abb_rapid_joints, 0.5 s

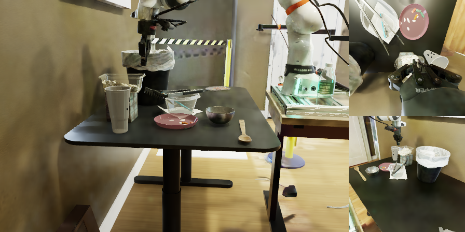R joints 10 34 16 -89 -13 128 28, 674 275 256, 12 3 -99, -3 100 3, 11. Camera 328 1552 388, 16 -95 -27, -99 -17 0
MoveAbsJ [9.5,34.0,15.8,-89.2,-12.8,127.9,27.8], vmax, fine, tool0;
g_MoveTo 10.7;

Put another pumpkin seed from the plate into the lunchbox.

MoveAbsJ [9.4,46.3,15.2,-70.6,-14.3,122.8,17.7], vmax, fine, tool0;
g_MoveTo 0.3;
